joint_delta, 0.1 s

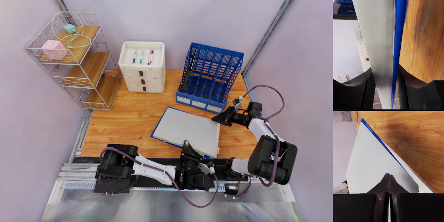R joints -20 77 39 -21 -63 17, 274 -245 131, 52 75 -40, 1 -48 -88, 0. L joints -98 110 65 -7 -75 38, 116 -79 148, 93 -30 -21, -20 4 -98, 26. Camera -114 11 860, 51 2 -86, 2 -100 -1

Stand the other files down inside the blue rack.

R405491481757446765500 L498502487508534504474
